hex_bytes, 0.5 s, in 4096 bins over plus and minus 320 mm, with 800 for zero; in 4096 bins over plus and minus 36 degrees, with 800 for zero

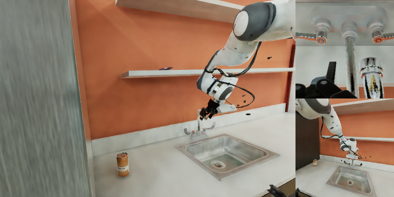R 387 300 961, -23 85 47, -91 -1 -41, 77. Camera 590, -1 15 99, 100 4 0

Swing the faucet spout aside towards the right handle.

7FF70E7EA7157B568B6E4
